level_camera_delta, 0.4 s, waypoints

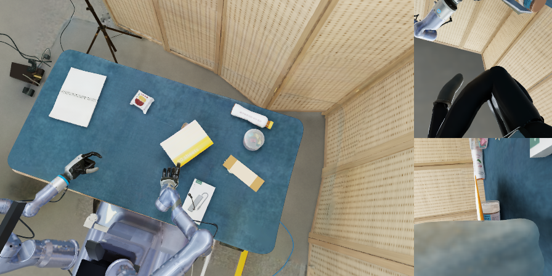R -132 1297 207, 52 18 84, -16 98 -11, 7, tips -9 101 103, -29 110 135, -29 80 83, -46 75 78, -61 73 66. L -481 1221 195, 95 -25 19, -4 48 88, 56, tips 16 86 125, 34 131 144, 31 75 86, 43 76 68, 56 77 54. Camera 1385, 0 97 25, 100 0 0

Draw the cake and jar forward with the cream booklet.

R478501438495500500493t500500500i500500500 L530499498473489477498
